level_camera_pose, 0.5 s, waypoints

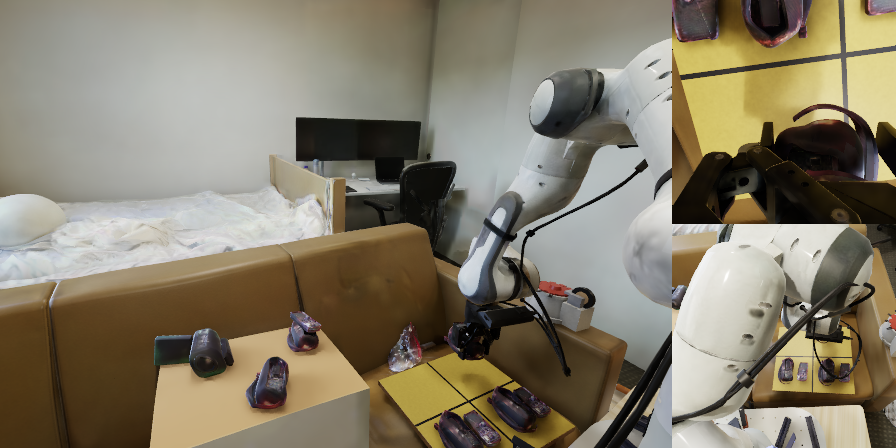R 382 600 772, -2 100 -3, -95 -3 -30, 72. Camera 776, 0 28 96, 100 0 0
R596650443498600497405497470072

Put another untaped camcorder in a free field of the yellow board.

R598667447499600499405499469032
